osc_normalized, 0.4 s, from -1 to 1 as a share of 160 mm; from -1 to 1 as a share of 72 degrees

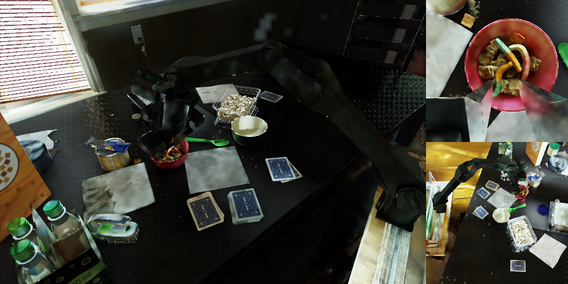R 534 126 71, 35 -3 -94, -4 -100 1, 29. Camera 96 477 503, 50 -61 -61, -80 -60 -6

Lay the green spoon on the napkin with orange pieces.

[0.070, -0.556, -0.021, -0.048, 0.016, 0.167, 0.32]
